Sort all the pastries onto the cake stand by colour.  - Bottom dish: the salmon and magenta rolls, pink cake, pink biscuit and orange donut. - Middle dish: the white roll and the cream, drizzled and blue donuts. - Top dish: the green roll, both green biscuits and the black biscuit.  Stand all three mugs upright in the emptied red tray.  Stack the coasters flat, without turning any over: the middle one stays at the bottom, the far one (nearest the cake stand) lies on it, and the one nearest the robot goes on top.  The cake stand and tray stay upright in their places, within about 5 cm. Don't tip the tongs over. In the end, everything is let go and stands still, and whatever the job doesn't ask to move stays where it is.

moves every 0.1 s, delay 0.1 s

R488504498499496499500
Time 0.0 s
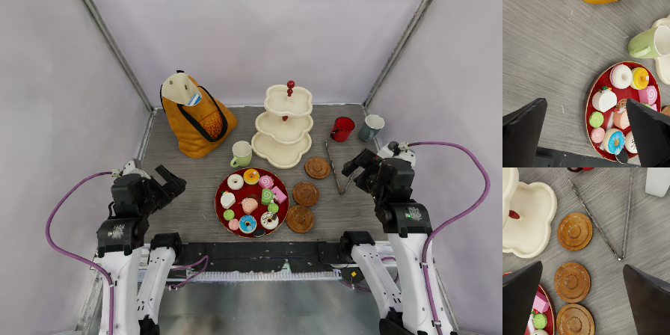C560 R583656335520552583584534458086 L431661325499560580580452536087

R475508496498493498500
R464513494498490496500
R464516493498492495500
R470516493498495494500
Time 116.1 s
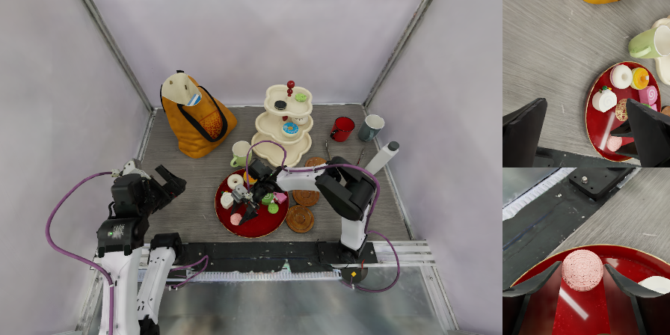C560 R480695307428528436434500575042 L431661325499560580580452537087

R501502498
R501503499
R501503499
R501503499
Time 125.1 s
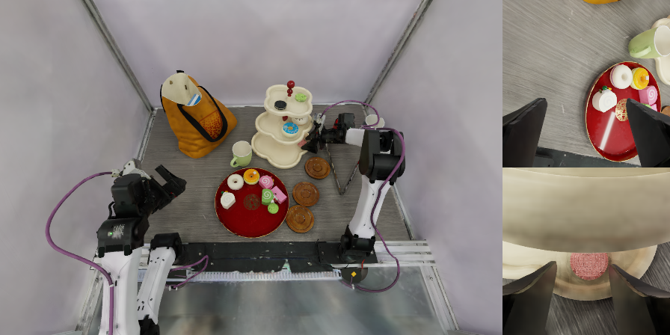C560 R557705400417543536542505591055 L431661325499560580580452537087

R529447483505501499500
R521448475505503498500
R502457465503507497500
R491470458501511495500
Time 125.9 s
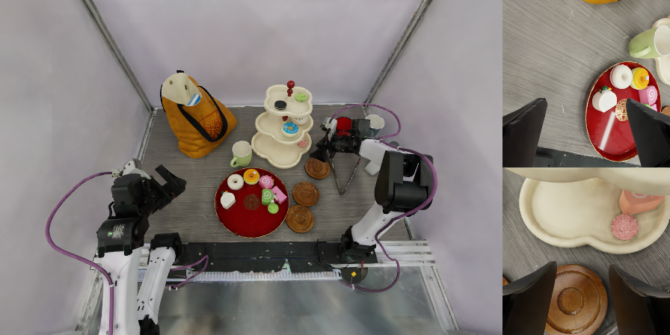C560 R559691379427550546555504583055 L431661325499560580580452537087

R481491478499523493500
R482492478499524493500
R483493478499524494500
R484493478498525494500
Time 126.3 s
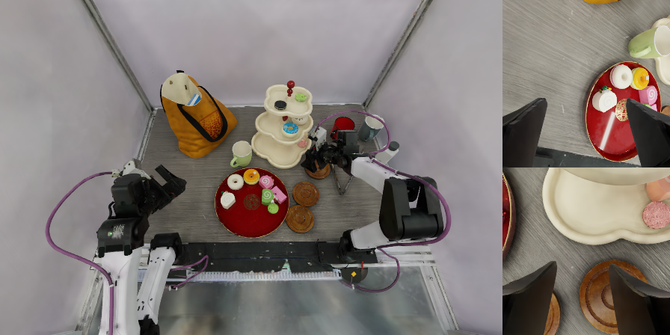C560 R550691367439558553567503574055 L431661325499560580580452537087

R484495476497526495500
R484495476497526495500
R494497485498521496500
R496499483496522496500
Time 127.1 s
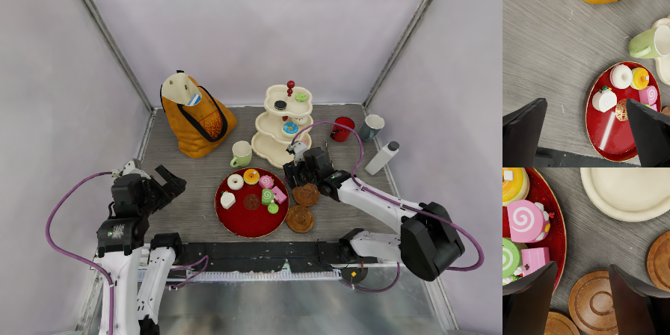C560 R533691348461569561585502552055 L431661325499560580580452537087

R498498483496524497505
R494494483497525497505
R484491477497525497500
R478490474497525498500
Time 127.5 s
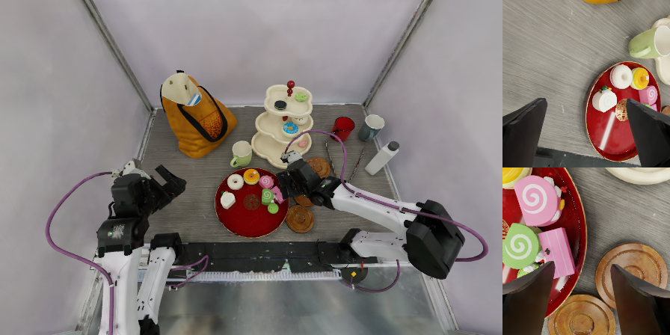C560 R529694338474576560592501539060 L431661325499560580580452537087

R491491487499522498500
R496493489499522498500
R497493490499521498500
R492492488499519498500
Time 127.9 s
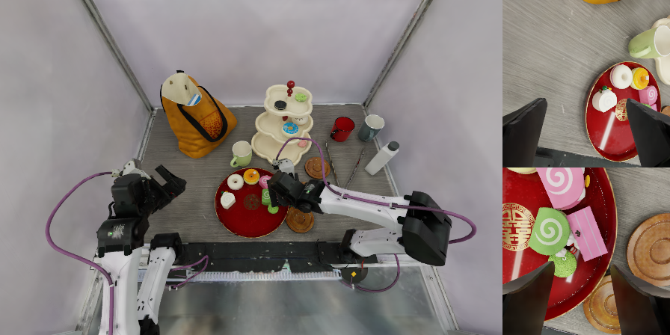C560 R523694330484580558597501525060 L431661325499560580580452537087

R493491492501514499500
R498492496502513499500
R500491498502512498500
R496491498503511498500
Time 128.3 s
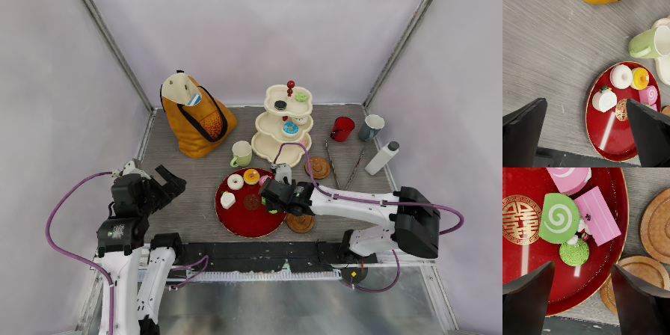C560 R520695325491582556599502514060 L431661325499560580580452537087

R495490499503509498500
R497491500503509499500
R499491501503508498500
R497490502504508498500
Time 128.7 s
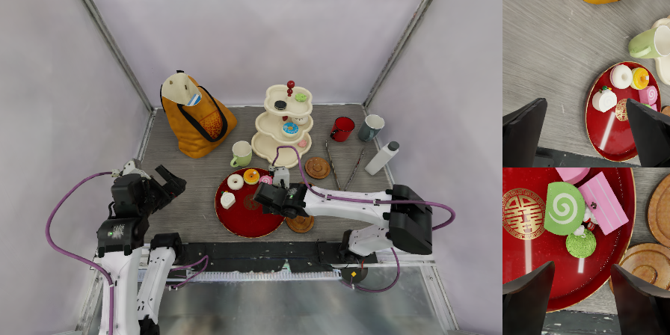C560 R517695322494584554600501508060 L431661325499560580580452537087

R497491501504507498500
R498491503504506498500
R501491506505505498500
R502490508505504498500
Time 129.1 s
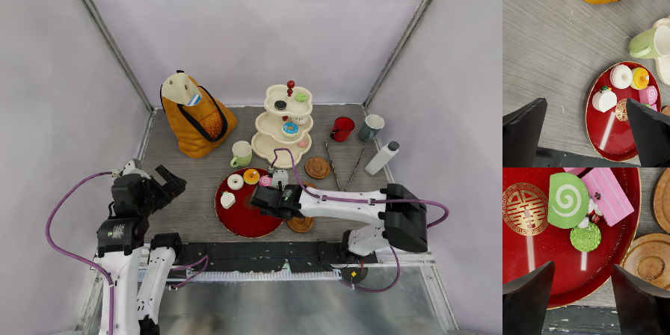C560 R516695319497585553600501504060 L431661325499560580580452537087

R502490509506503498500
R501490509506502498500
R500490509506502499500
R500491508505501499500
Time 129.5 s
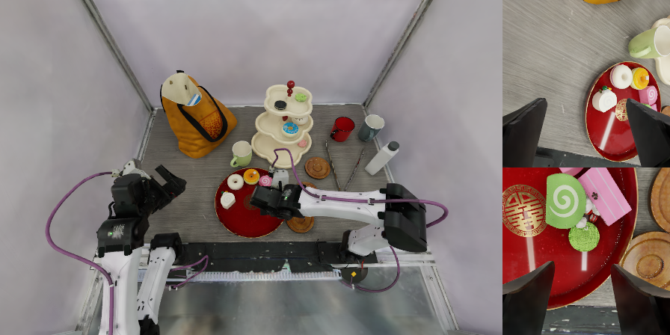C560 R516694320498584554600501502060 L431661325499560580580452537087

R501494506503501499500
R502497503
R502499502
hold
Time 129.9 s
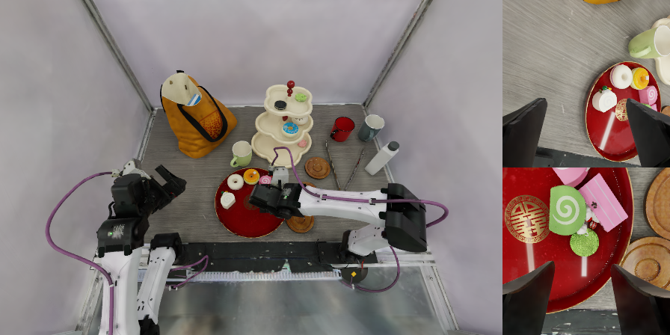C560 R516692322499582557600500501060 L431661325499560580580452537087

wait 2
R500514502
R499526504500498500500
R499527503
R502531503
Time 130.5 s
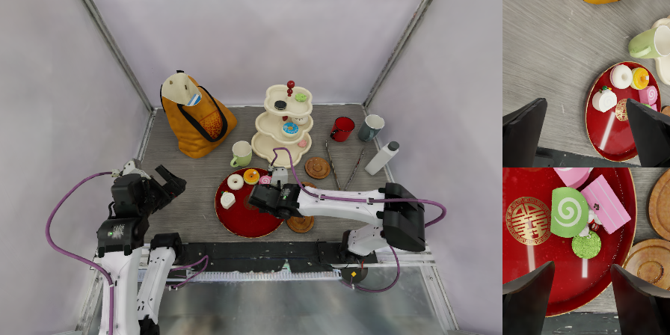C560 R516695322499582557600500501060 L431661325499560580580452537087

R500527504
R499526505
R500526504500498500500
R500520503
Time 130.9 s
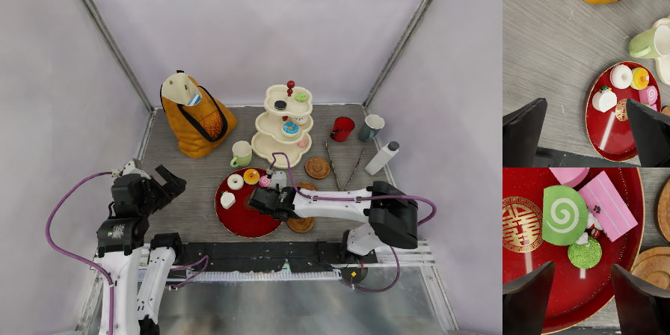C560 R516702323500582557600499502060 L431661325499560580580452537087

R500517502
R501515502
R503516501
R504517501499498500500
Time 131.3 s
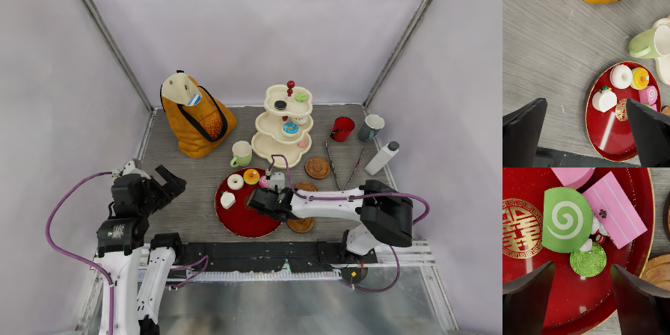C560 R515705324498582558600500503060 L431661325499560580580452537087

R505518501
R504516500
R503513499
R503510498
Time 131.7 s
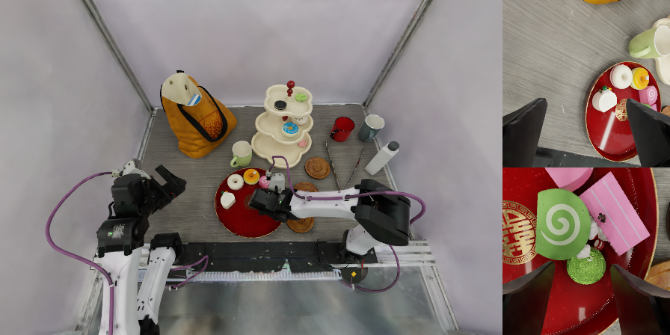C560 R515708325498581558600500503060 L431661325499560580580452537087

R503508498
R505508497
R504507497
R502505498
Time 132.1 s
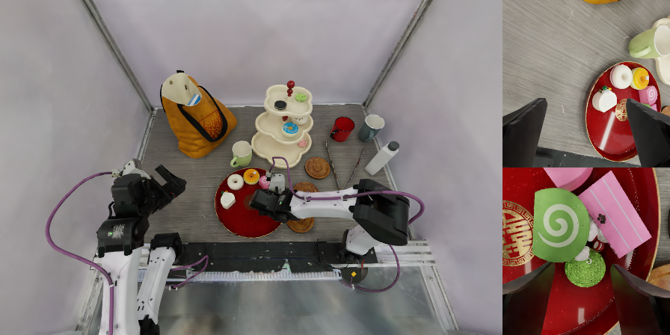C560 R516709325498581558600499504060 L431661325499560580580452537087

R499502498
R499501499
hold
hold
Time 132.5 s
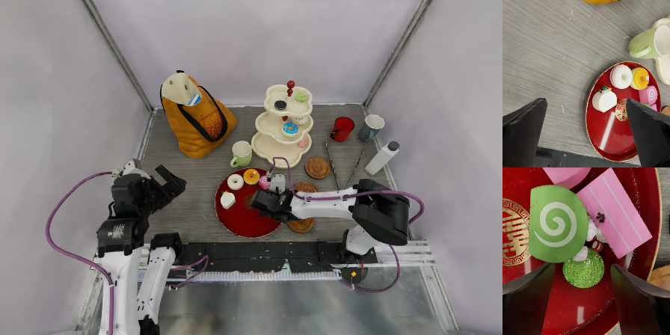C560 R516710325497582558600500504060 L431661325499560580580452537087

hold
hold
hold
R500500500500500499467
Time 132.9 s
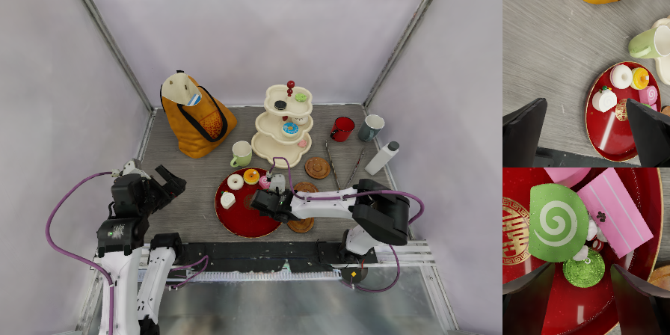C560 R516710324497582557600500505060 L431661325499560580580452537087

R500500500500500499467
R500500500500500499476
R500500500500500500485
R500500500500500500485
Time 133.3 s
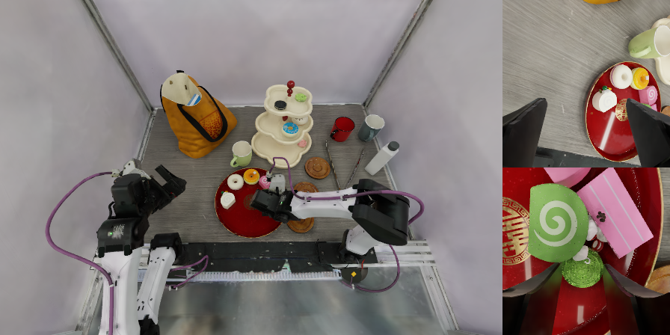C560 R516710324497582557600500505042 L431661325499560580580452537087

R500500500500500500485
R498494495
R496488491
R492477484
R487467479
R482457477
R483452478502503503490
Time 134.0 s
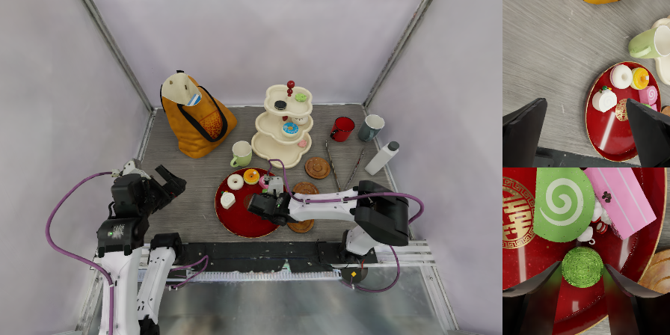C560 R514707319499584555600497507042 L431661325499560580580452537087

R491461487503504503490
R498473495503504502490
R504483501503504501490
R502486503503504502490
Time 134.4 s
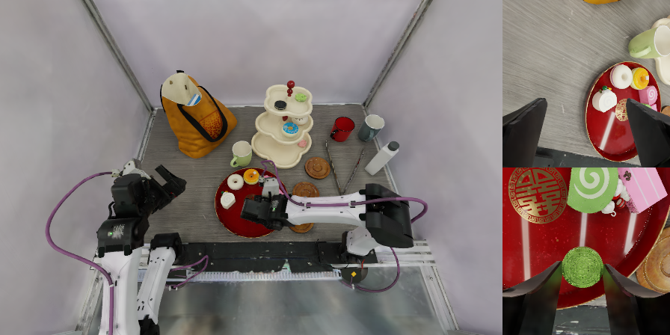C560 R510700314498584554600498507042 L431661325499560580580452537087

R498485504504503503490
R496485505504503504490
R495485505504502504490
R496488503503501504490
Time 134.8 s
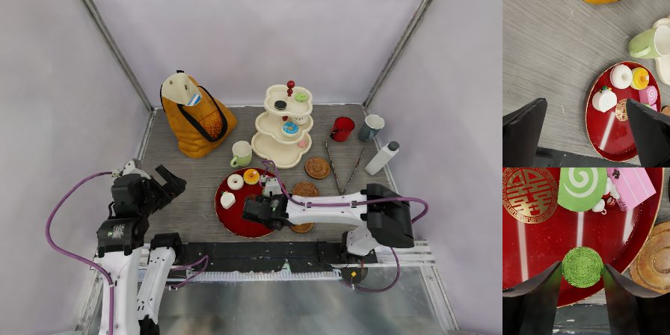C560 R512699314500584555600497505042 L431661325499560580580452537087

R498494502
hold
R500502499
R500503499
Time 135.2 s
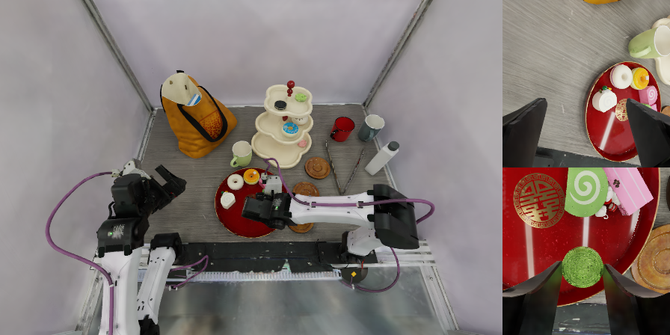C560 R511696315497582557600500504042 L431661325499560580580452537087

R500503499
R500503499
R500503499
R500503499
R500503499
R500503499
R500503499
R504494508500500499490
R508486517501500499490
R512477526502500499490
R514468533
R514460534503498501490
R514458533503497501490
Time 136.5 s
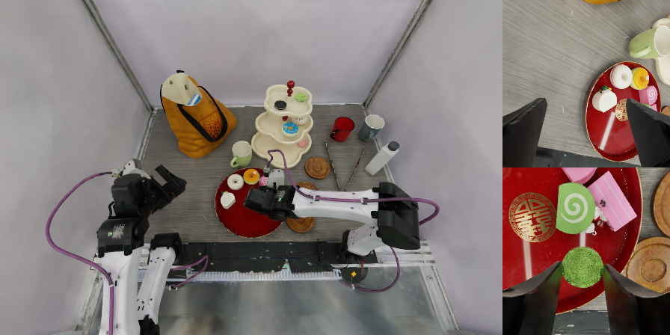C560 R514692322500581558600499502042 L431661325499560580580452537087

R515461530503496500490
R515464529502496500490
R515465528501495500490
R514464529501495500490
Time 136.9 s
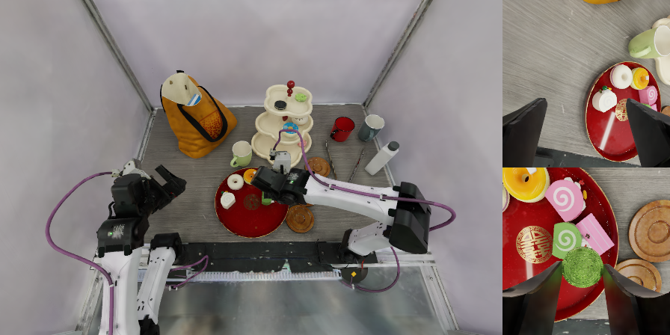C560 R518682333500579562600499502042 L431661325499560580580452537087

R513462528501495501490
R512462528501495501490
R513463527501495501490
R513463527501495501490
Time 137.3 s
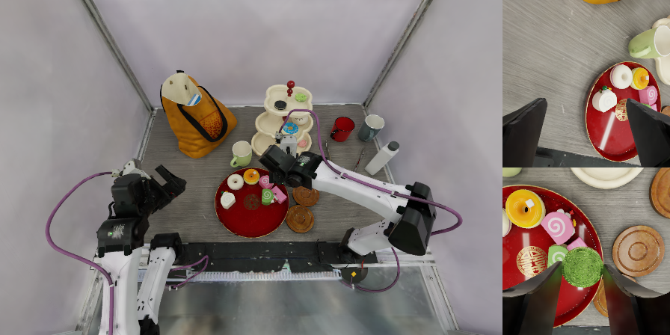C560 R523672343500577564600498502042 L431661325499560580580452537087

R513464527501495501490
R512464527501494501490
R511466528500494501490
R511469528500494500490
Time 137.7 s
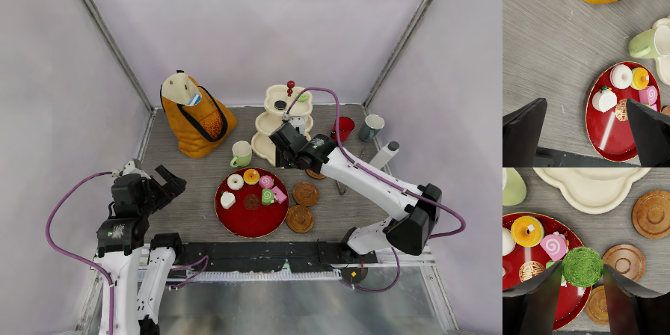C560 R528661353499575566600500502042 L431661325499560580580452537087

R510472529500494500490
R510473528500494500490
R510471528500494500490
R510470529500495501490
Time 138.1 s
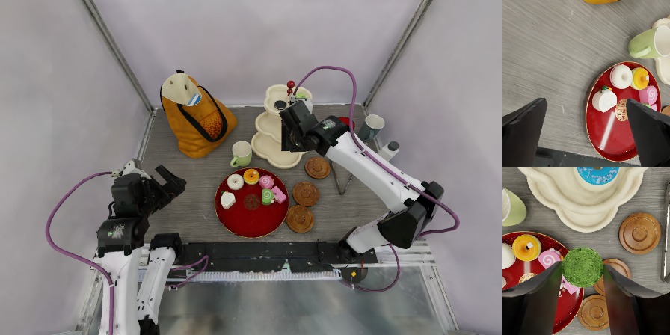C560 R532652363499573568600499503042 L431661325499560580580452537087

R510470529500495501490
R510471529500495501490
R510472529500494501490
R510473529500494501490
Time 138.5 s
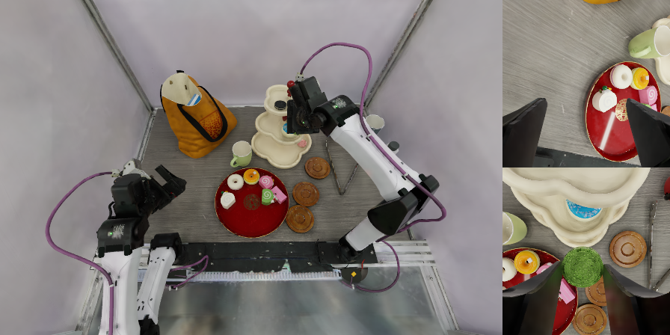C560 R536643373499572570600499503042 L431661325499560580580452537087

R509475531500494501490
R508477532500495501490
R503487535500495501490
R500497537499495500490
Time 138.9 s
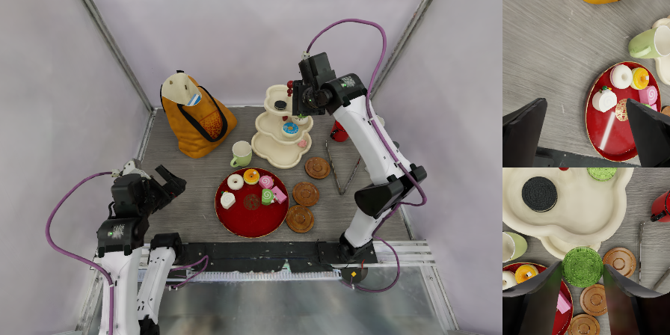C560 R540634384498570571600499503042 L431661325499560580580452537087

R497508535498495500490
R496513533498495501490
R497510520498495502490
R497508516500496502490
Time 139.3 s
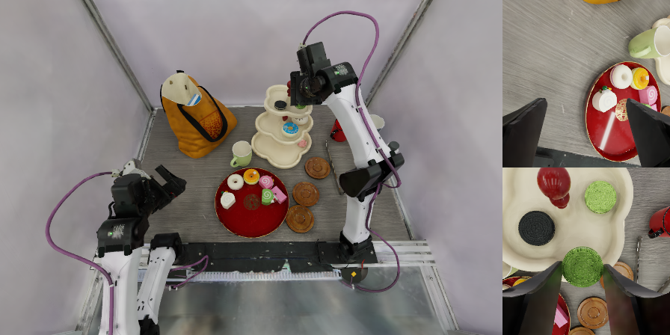C560 R539638395499572570600497504042 L431661325499560580580452537087

R497505515502496503490
R496502514503497503490
R496507516503497503490
R496512515502497503490
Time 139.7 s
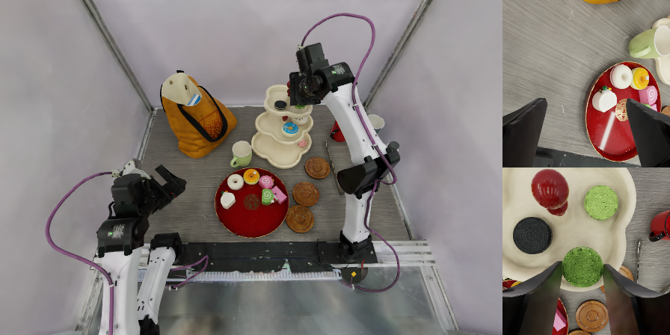C560 R540639397498572569600497505042 L431661325499560580580452537087

R496515514501497503490
R497508512502497503490
R497501511504497504490
R497500510504497504490
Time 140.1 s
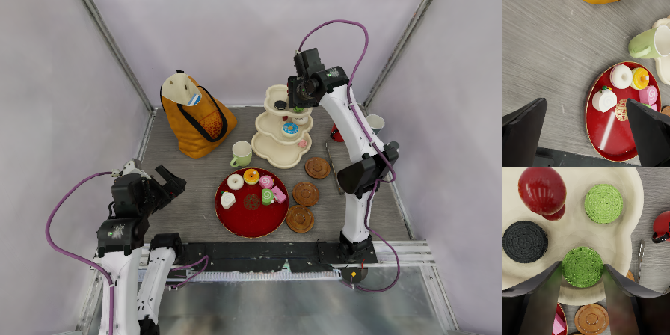C560 R539645399499573568600496505042 L431661325499560580580452537087

R497503508503497504490
R498500507504497504490
R498499505503497504490
R499499502502497503490
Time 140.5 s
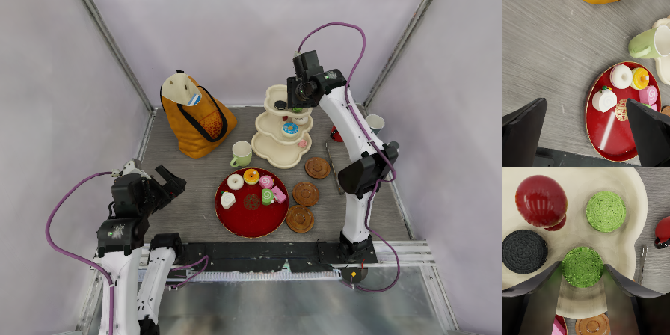C560 R539647401498572569600497505042 L431661325499560580580452537087

R499499502501497503490
R499499501501497503490
R499499500500497503490
R499499499500497503490
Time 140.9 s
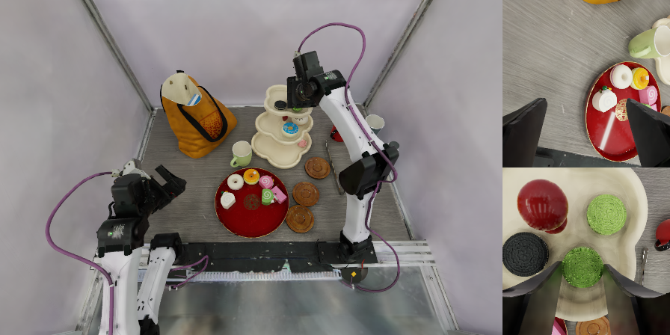C560 R539647402498571570600498506042 L431661325499560580580452537087

R499499499500498502490
hold
hold
hold
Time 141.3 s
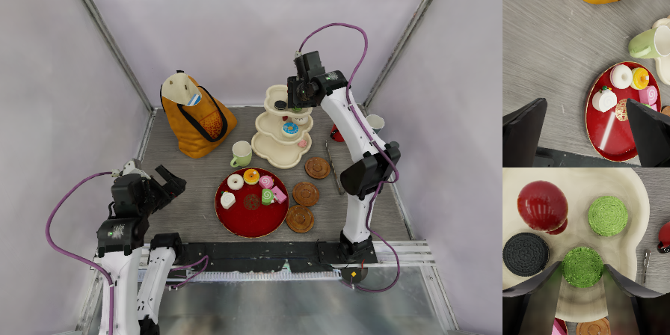C560 R539647402495571570600499507042 L431661325499560580580452537087

hold
hold
R500499498500500500514
R500499499500500500514
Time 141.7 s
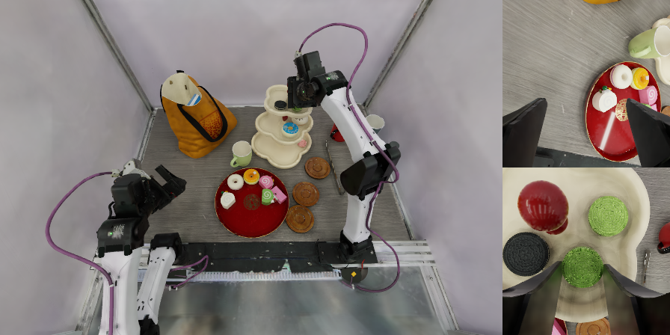C560 R539647402495571570600499508043 L431661325499560580580452537087

R500499499500500500513
R500496500
R500496500
R500496500
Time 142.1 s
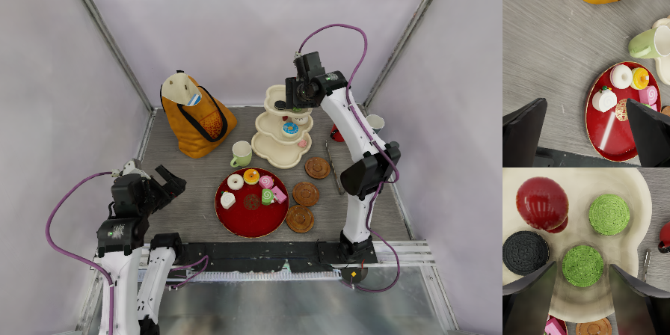C560 R539648402495571570600500508055 L431661325499560580580452537087

R501496500
R501490497 L506504500500499502500
R501484493 L511507501500499504500
R502479489 L517511501500498506500
R502476488 L513514502500492507500
R502475482 L509518505500486509500
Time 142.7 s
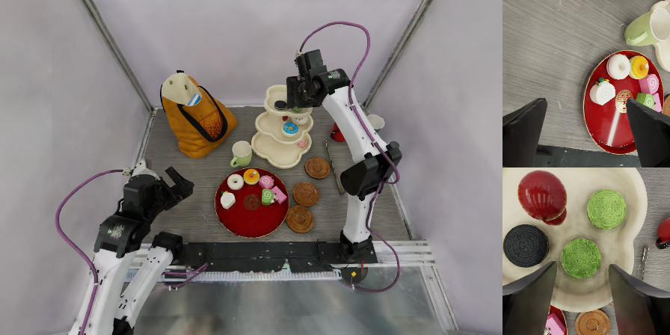C560 R539645400495572569600499508055 L438663324505560580585455529087

R502472476 L509522507500482511500
R502470467503501501500 L511527507500481515500
R503471461503501501500 L513528507502480517500
R509483456503501501500 L515526507504481517494
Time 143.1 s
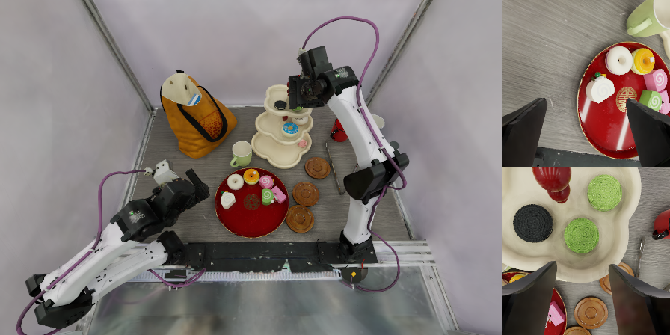C560 R540638393494572569600499510055 L448669324497563578588464531087

R513496456 L515523507506483517494
R517508461502501500506 L518518507507485515494
R516510470505500501506 L521512507508488514500
R516514475506499502508 L525509508508490513500
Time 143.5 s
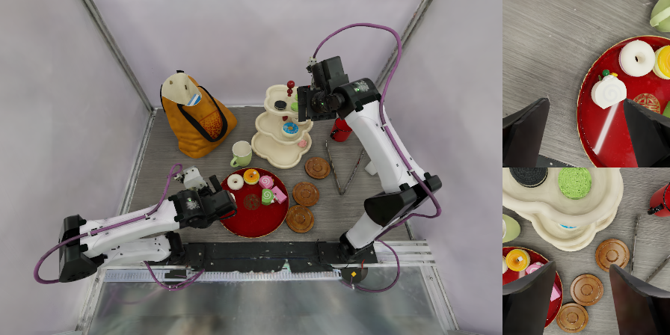C560 R545637375493573568599499511059 L458681325477562575590483541081

R517514478507498502500 L526510507507492514500
R517514481508497502506 L526510506507493514500
R518515483508496502500 L526511505506495516500
R518517483507495502507 L514504504506497513500
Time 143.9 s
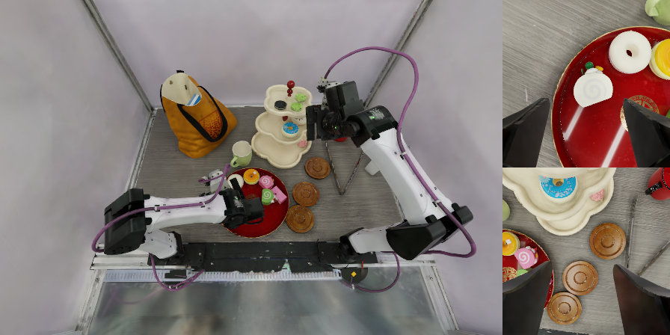C560 R552642363492571570599499512066 L470688327465558574588494547080

R517518483507495502505 L501495503505498509500
R517519482507494502507 L490488502505499506500
R517520481506494502500 L488485502504500506500
R517519481506493501507 L489485503504501506500
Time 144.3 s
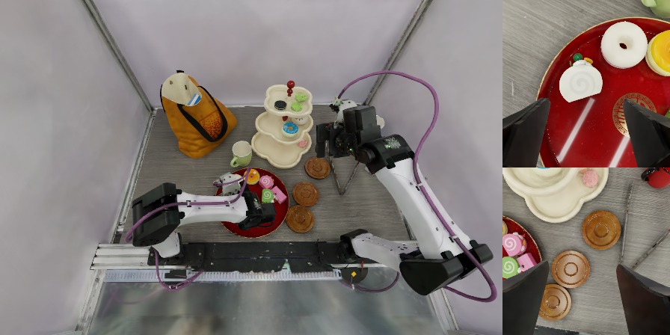C560 R560648352489568572599500515073 L475692327460555573587497549080

R517519481506493501500 L490486503504501506500
R515520482505493501507 L491487502503501506500
R512518485504493501500 L492490501502501505500
R509515490503493500500 L494493500501501503500
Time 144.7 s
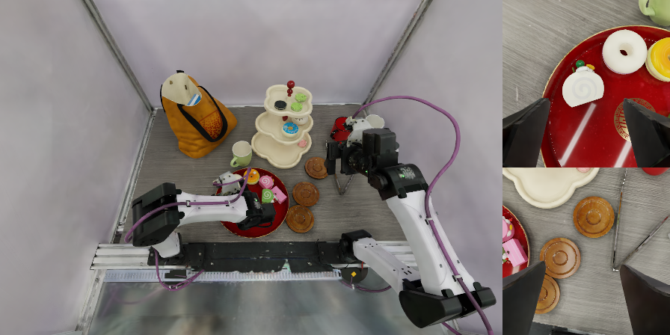C560 R568654343487565575598500518081 L473690328459552575587498549080

R503511498502494500500 L496496499
R502511499501494500500 L498499498
R501511500501495500500 L499502498
R503512499501496501500 L500503499
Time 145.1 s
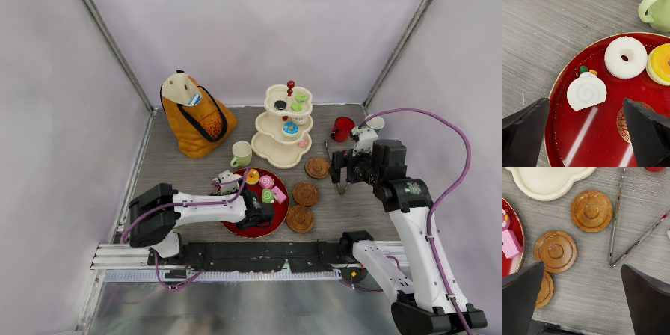C560 R570656338484563576598499521082 L472688328458550576587499549080

R503510499501496501500 L500503499
R502509500501496501500 L500503499
R501509500500496500500 L500503499
R501510500499496500500 L500503499
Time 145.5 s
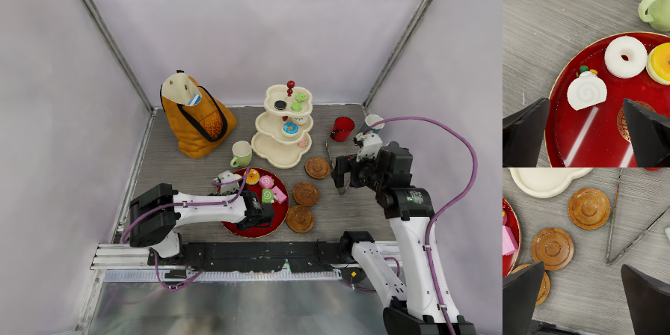C560 R572657336483560578598499522082 L472687328458550576588499548080

R502511499498497501500 L500503499
R501511501498497501500 L500503499
R499511501498497501500 L500503499
R497509503498497501500 L500503499
